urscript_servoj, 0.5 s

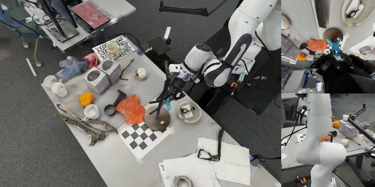R joints -20 13 12 -137 31 180 -37, 604 -124 204, 50 -3 -86, 4 100 0, 33. Camera 1023 101 1128, -31 -34 -89, -73 68 0
servoj([-0.3524, 0.2260, 0.2131, -2.3914, 0.5457, 3.1393, -0.6378])
rq_move(159)

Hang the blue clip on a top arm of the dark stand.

servoj([-0.2707, 0.0466, 0.0565, -2.4667, 0.3284, 2.9140, -0.4902])
rq_move(255)
